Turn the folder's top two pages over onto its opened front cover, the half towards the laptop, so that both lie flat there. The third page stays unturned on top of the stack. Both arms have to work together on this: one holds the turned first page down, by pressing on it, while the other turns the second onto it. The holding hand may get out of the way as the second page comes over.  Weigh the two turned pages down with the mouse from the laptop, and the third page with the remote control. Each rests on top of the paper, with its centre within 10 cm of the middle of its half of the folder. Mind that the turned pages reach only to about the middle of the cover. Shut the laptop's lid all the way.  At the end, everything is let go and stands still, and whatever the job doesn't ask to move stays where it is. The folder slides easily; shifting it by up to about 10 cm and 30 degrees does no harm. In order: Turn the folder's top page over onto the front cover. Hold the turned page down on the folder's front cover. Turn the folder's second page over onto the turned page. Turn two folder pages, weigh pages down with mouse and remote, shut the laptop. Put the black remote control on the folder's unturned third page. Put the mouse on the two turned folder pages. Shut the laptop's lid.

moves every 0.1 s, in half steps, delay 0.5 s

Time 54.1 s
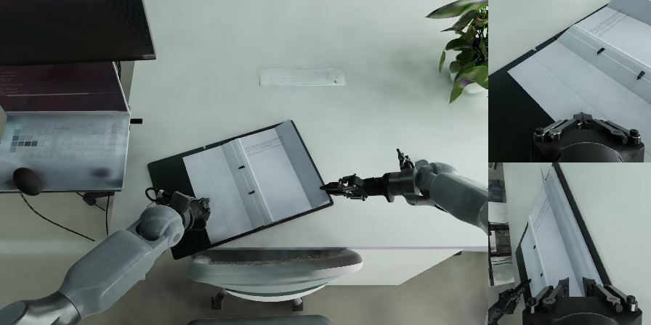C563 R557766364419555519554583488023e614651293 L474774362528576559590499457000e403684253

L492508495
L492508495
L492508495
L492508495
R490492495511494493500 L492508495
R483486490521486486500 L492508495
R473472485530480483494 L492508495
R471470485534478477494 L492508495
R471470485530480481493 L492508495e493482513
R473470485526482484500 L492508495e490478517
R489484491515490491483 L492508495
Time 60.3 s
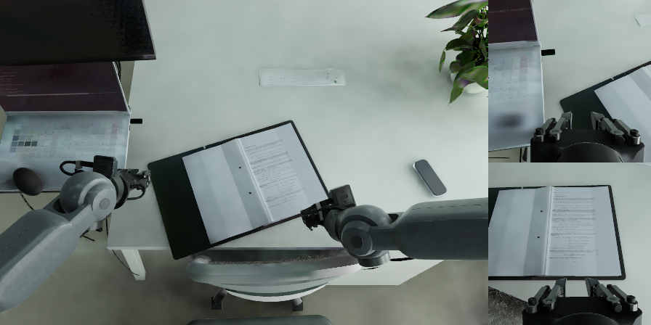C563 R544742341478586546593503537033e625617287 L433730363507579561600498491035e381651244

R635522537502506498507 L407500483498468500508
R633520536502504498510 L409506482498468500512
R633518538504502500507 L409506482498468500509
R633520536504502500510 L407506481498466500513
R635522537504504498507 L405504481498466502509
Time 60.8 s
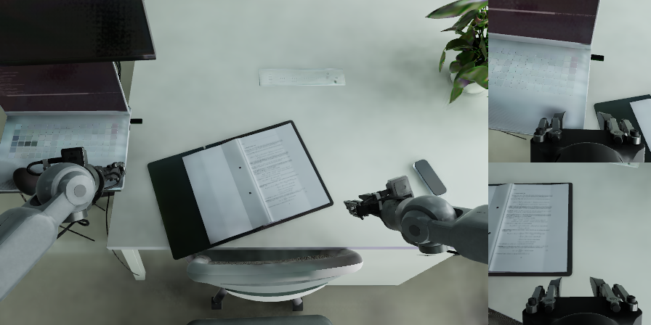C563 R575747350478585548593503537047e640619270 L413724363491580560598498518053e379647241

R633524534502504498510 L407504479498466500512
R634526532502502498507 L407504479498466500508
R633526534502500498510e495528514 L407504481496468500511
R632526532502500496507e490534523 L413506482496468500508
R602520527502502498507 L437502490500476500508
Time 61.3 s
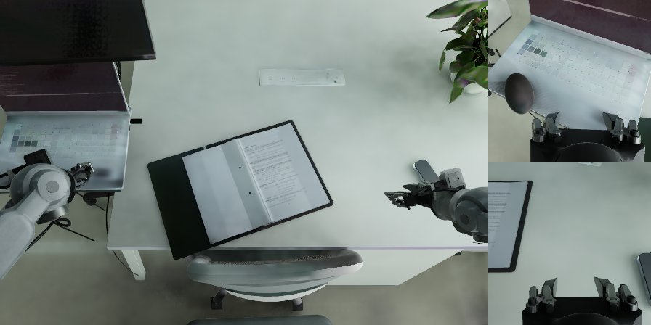C563 R604751359477583551593503537060e645621262 L392725359476581554590498544069e378645237

R573518519 L462500497500486500500
R533510511 L482500498500494500500
R510504505 L496500504
R494500503 L502498504
R494498503
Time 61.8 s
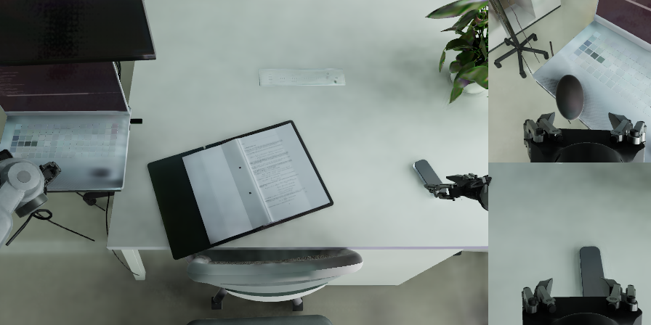C563 R639757368478582553593501536075e644627265 L367726353460582541571500570086e378645236

R494500503
R496500502
R496500502
hold
hold
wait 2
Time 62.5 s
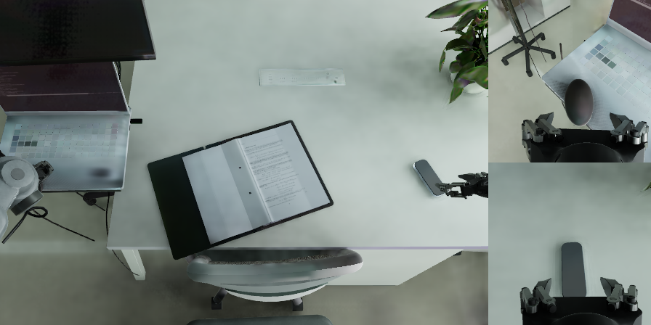C563 R645759370479582553593501536078e643630268 L363726352458582539568500573089e378645237

R497508508 L491510505
R495518516502498500500 L483518508500498500500
R490536525500494500500 L471536511498494500500
R487550531498494498500 L462548517498494500500
R485554533 L462554519
R481556528 L463554515
R486544521498498500494 L473544510498498500494
R489534515498498500494 L480534504498498502494
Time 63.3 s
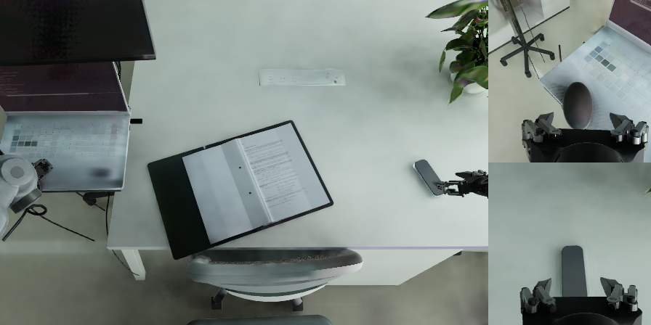C563 R644761372477581554593501537078e641632270 L361728355458582540568499574089e379646238

R495520510500500500492 L488522503498500502493
R498516504500500500495 L494518499
R500508502500500500463 L494510497500500500464
R500504500500500498465 L496506496498500500466
R498500500500500500476 L499504494498498500476
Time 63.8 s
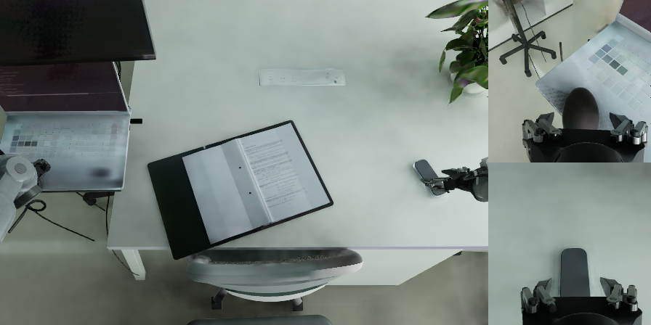C563 R641771380477581553592501539075e633643280 L354739360458582539566499575086e382651245

R498500500500500500490 L497508492498498500489
R502500500500500500490 L497508492498500500489
R502500500500500500490 L497508492498500502489
R502476500 L497484492
R500454500 L499462492
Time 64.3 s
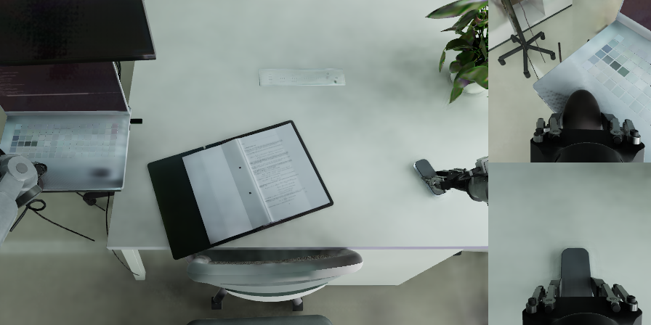C563 R641774381477581553592501539045e631646281 L353741361458582539566499575059e382652247

R504438504 L500442502
R506436503 L503434510
R506460503 L503458508
R506482503 L501480506
L502494504
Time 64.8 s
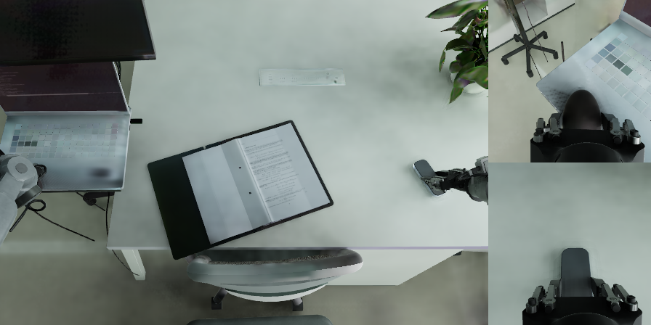C563 R640772380477582553592501539045e631644281 L352740359457582537566501575059e382651246

L502494504
R504498500 L502494504
L502494504
L502494502
L502494502
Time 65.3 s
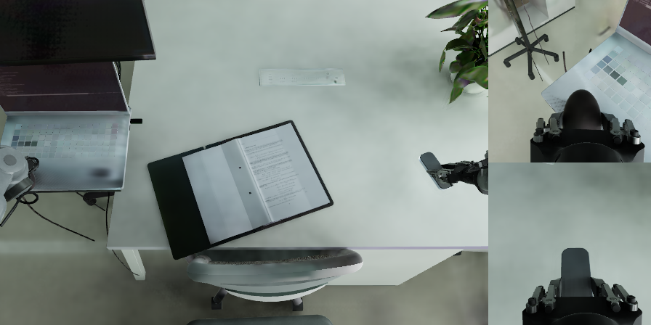C563 R640763381477581553592501539045e635636278 L352731360457582538566500575059e381649244

L500496502
hold
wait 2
R480500500 L526500502500502500490
R460500500 L552498505500506500490
R417500502 L597500513500512498490
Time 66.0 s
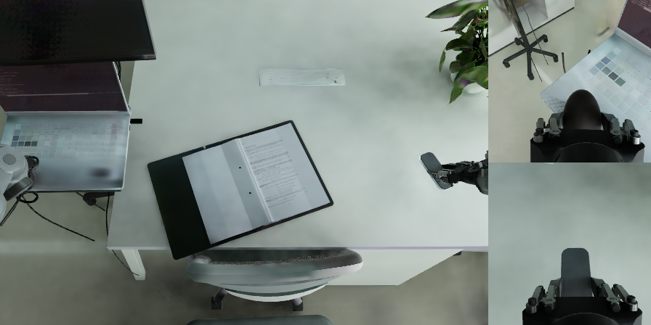C563 R641763381477581553592501539045e635636278 L353731360457582538566500575059e381649245

R393498502 L623502515500516498490
R373496502 L643502519500518498490
R369494506 L639502515500518500490
R369494506 L639502513500518500490
R369494506 L635502512500516500490e523536530
R371496504 L635502514500516500490e527540535
R369496504 L637502515500516498490
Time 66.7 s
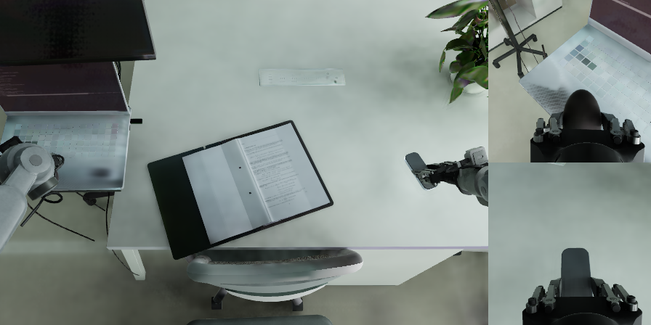C563 R627763381479582553593500538045e635633278 L372729363460582541571500570059e382650246

R369496502 L633500514500518498490
R369496502 L633502514500518498490
R369498500e465516531 L627512512500516500490
R370502498e461520533 L624524509500518500490
R370502498 L616546503500518500490
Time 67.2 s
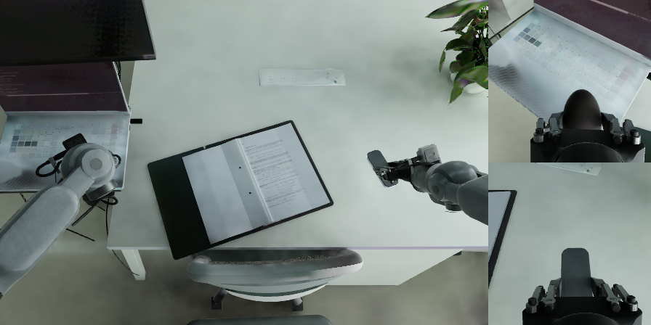C563 R598762382478582554593500537045e630630284 L405729366466582546580500560059e387656254

R370502498 L611562498500518500490
R368500498 L607580494498518500490
R368502496 L601584493498518500490e552552519
R368502496 L599588491498518500490e555556515
R372502498 L599590491498518500490
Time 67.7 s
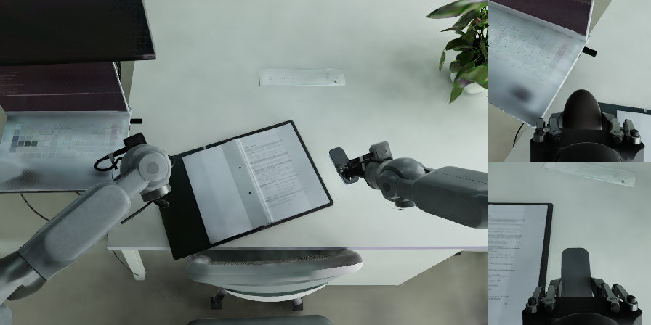C563 R569761384478581554593500537045e621632291 L437732370474582551589499547059e396663265

R396514498 L591588492498518500490
R422528495 L585590492498516502490
R460542494 L549580494498508502490
R480546494 L519574494
R492536495 L494552497e517526488
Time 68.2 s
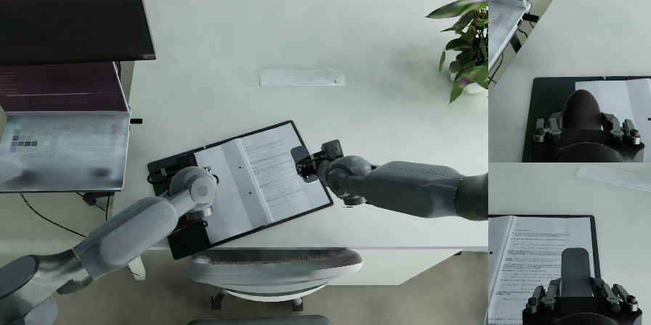C563 R541761385478581554593500538045e607636300 L465750370483582555595499531059e409674271

R495526493 L499534494e511522489
R494516495 L504518496
R494512495 L504512500
R494508497500500500518 L504508500500500500520
R492504497500500500518 L504506498500500500520
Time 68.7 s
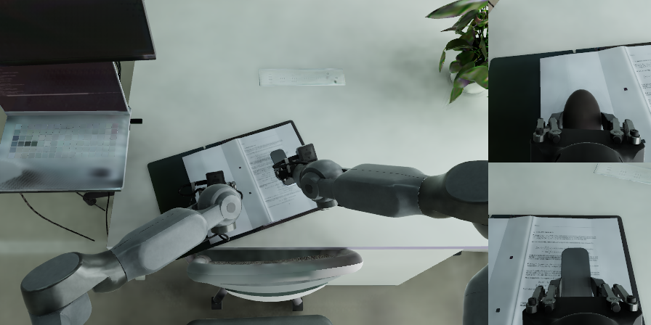C563 R529768385477581554592501538045e597642304 L478769369488582556597500522059e420681274

R494502495498500500514 L502504496500502500516
R494502495e504510496 L502504496
R494502497e504510496 L502504496
R498504498 L502504496
L502504498
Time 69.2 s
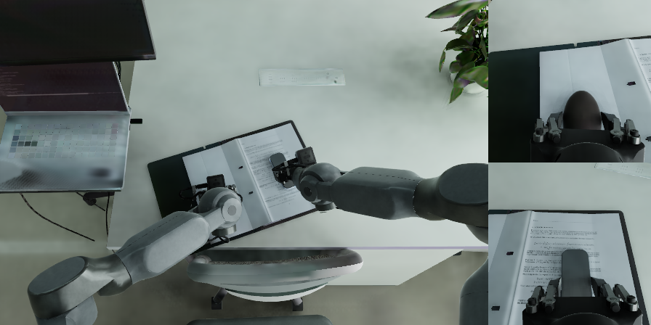C563 R529771385477581554592501538048e596644304 L478772369487582556597500522062e421684273

hold
hold
hold
hold
hold
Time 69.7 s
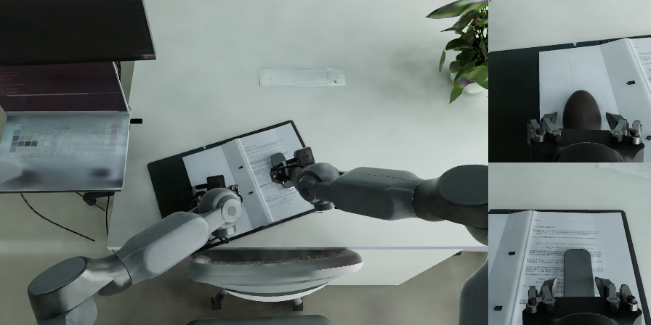C563 R528771385477582553592501538062e596645303 L479773369488582556598500522078e421684273

hold
R505482492 L501482490
R507466485 L504466482
R516440475 L504440478502498498500
R525424468 L500422478504496500500
R555416465 L473410512516490505500
R582418465 L450408544527484511500
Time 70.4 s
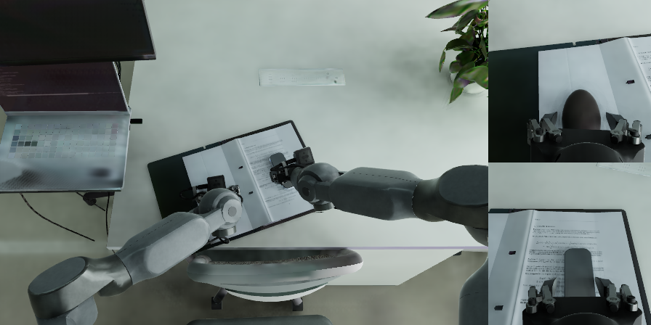C563 R528771384478582553592501538062e598645303 L479772368488582556598500522078e421684272

R605420470 L426410559531478513500e492496495
R607422470 L426414561529478513500e498500498
R587438476 L422418559529476513500
R564454484 L420420561531476515500
R531474491 L420416565531476515500
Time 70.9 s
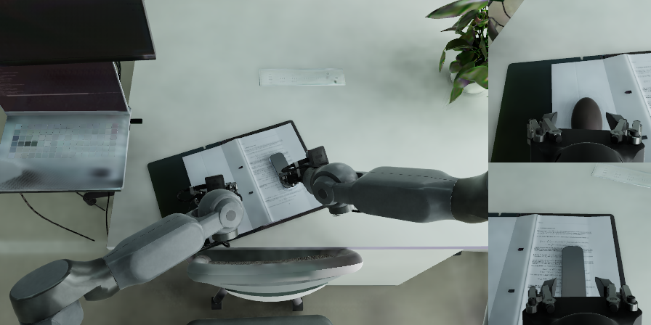C563 R535756376477582552592501539062e610634298 L475757366481577560596502527078e416681271

R510488499 L420416563529476515500
L420416561529476515500
L418418563531476515500e523504514
L420424563529474515500e533510517
L418436557525472512500
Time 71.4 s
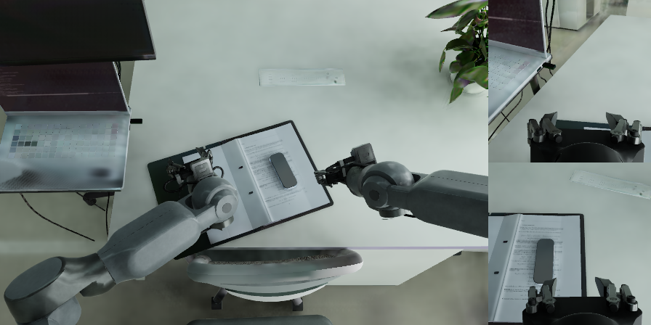C563 R555741370478582553592501538062e628623285 L455735382459555573588505547078e416680272

L422448559521472514481
L420456563519468514481
L437474548511474511478e573498537
L451484534507480509488e562500528
L469500513502488502493
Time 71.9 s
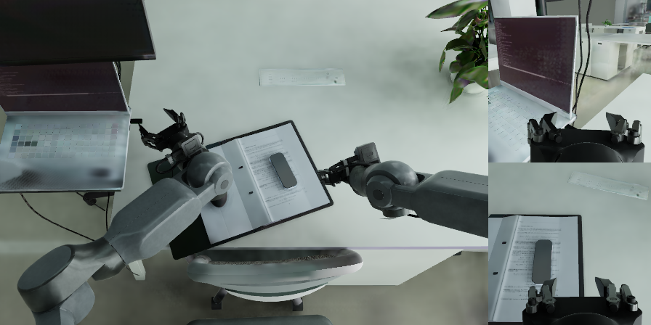C563 R556740370478582553593501538062e629622284 L436715398437528573576501565078e422679277

L486498503
L494494501
L496496502
L496496502
L496496500
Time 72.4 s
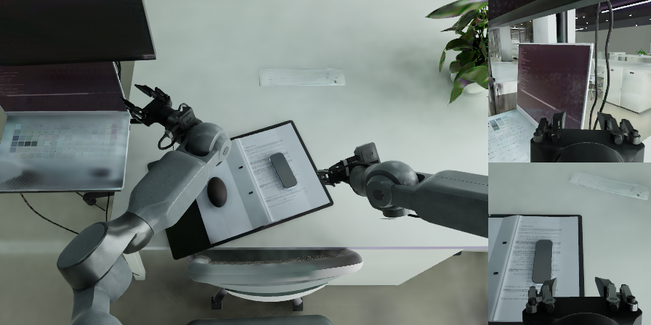C563 R556740370477582553592501538062e629622284 L422707410422513562562500578052e436677286

hold
hold
hold
hold
L483496508
L468494517
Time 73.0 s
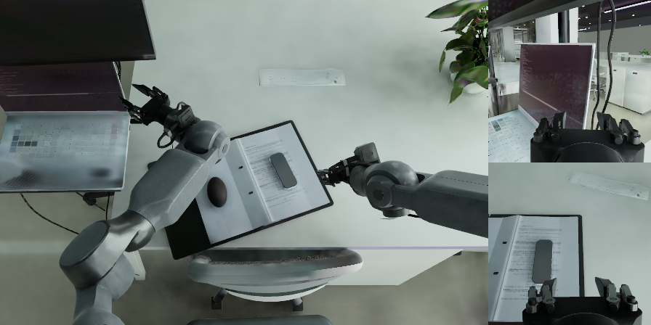C563 R556740370477582553592501538062e629622284 L421707410421513561561500579051e437677286

L454494520
L454498520
L460502522
L464504523
L475500506
L483494490
L493488471498502498500
L496482455496500496500
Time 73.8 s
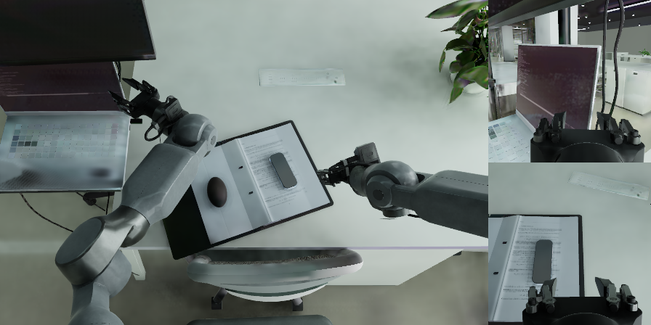C563 R556740370477582553592501538062e629622284 L413706414422513561561499579051e436675287

L495474441497502494505e440528450
L494468433497502494505e437532440
L494474417491504487511
L494472411488508483508
L492476407488510483512
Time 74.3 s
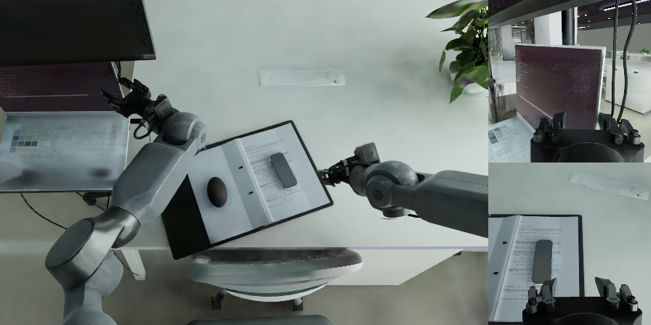C563 R556740370477582553592501538062e629622284 L409704413422514561562500579051e431675285

L497488405488512483508e441520418
L499506405484512480510e452526415
L499520405482512478506
L494530413484512482508
L494542415483510484505
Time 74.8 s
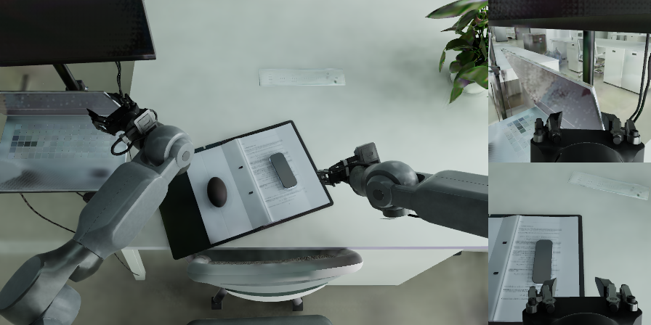C563 R556740370477582553592501538062e629622284 L407700396426527562564500577063e414679272

L497558427483510486500e466498429
L498562440487510489500e474498435
L499570450487508489500
L496570457489508491500
L497566468491506493500
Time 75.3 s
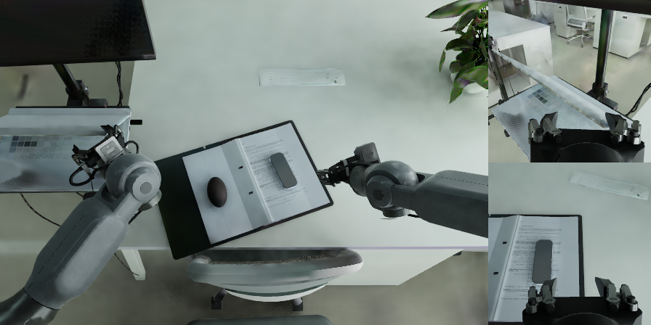C563 R556740370477582553592501538062e629622284 L405704370440550563572499569078e399680250

L497566470491504493500
L496564480494504495500
L492562483496502498500
L495554488494502497500
L497544490
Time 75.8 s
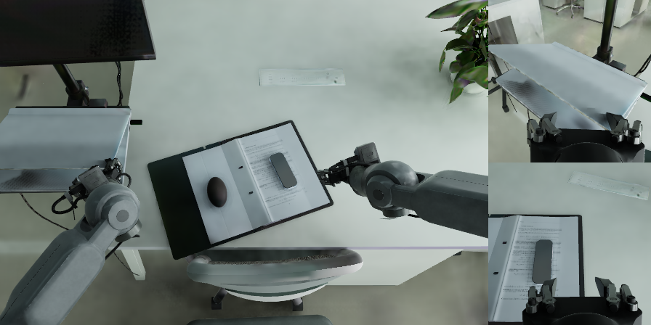C563 R556740370477582553592501538062e629622284 L405720357451562561578499563079e392678236

L497534494
L501534494496502500500
L500530496
L500528496e507512493
L502520496
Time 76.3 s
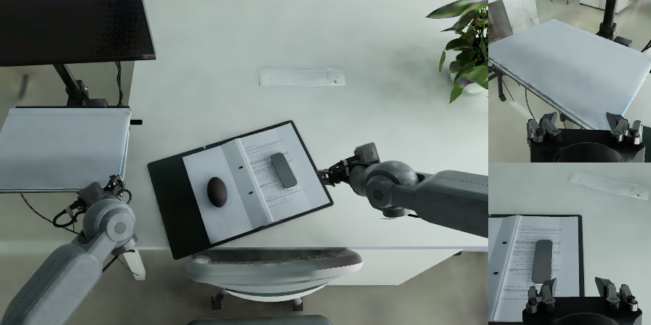C563 R556740370477582553592501538062e629622284 L404732354455567560579499561079e390678232

L502510496
L500508496
L500508496
L500508496
L500508496
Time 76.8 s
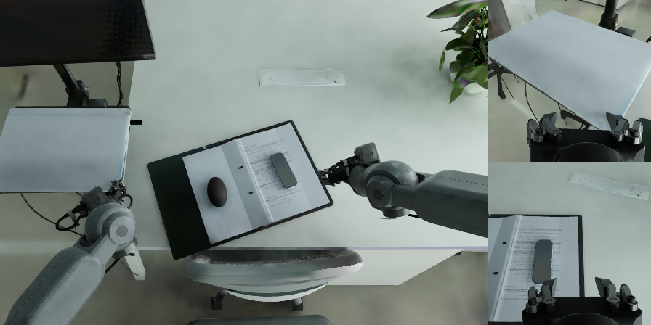C563 R556740370477582553592501538062e629622284 L403739353456567559580500560079e391679231

L500506496
L500506496
L500506496
L500506496
L500506496
L500506496
L500506496
L507492491
L511478485
L520450476
L524422474
L528410474
L531412473
L524430480
L519448488
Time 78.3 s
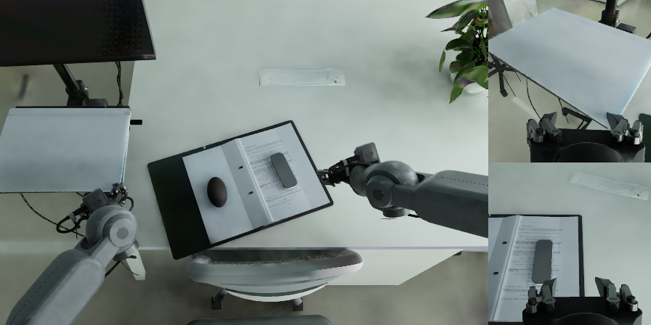C563 R556740370477582553592501538062e629622284 L405737350456569557580501561079e391679230

L508468497
L504480504
L499486506
L500488504
L500488504
